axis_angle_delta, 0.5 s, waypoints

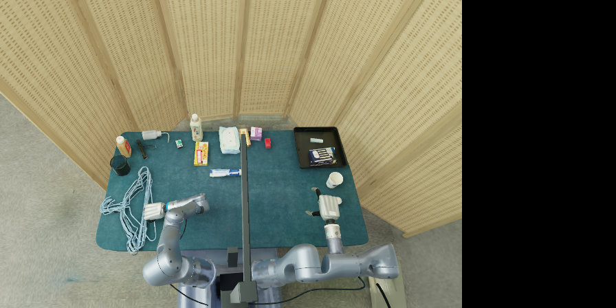R 314 -368 218, 47 60 -65, 88 -27 39, 94, tips -15 71 149, -13 156 149, -25 78 87, -35 84 69, -49 88 54. L 316 415 24, 18 29 -94, -18 95 26, 12, tips -13 88 123, 0 103 155, 12 71 98, 28 78 86, 43 81 74. Camera -102 38 1413, 49 -2 -87, 0 -100 2

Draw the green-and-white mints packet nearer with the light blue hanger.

left position: 0.0 -0.1 0.8; rotation: 0.02 0.02 1.00 0.5; gripper: 0.0; thumb: 0.0 0.1 -0.3; index: 0.0 -0.4 -0.2
